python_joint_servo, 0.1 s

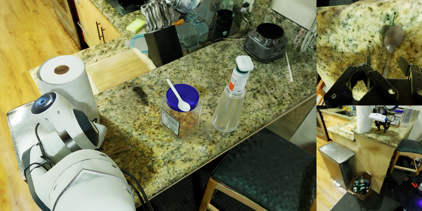R joints 3 17 18 -109 -24 123 99, 595 156 29, 10 -26 -96, 91 41 -1, 61. Camera 150 -5 825, 64 -4 -77, -7 -100 0
arm.servo_j([0.050, 0.289, 0.318, -1.904, -0.421, 2.138, 1.733])
arm.gripper.move(0.061)

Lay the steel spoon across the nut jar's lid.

arm.servo_j([0.060, 0.309, 0.302, -1.903, -0.455, 2.162, 1.783])
arm.gripper.move(0.060)
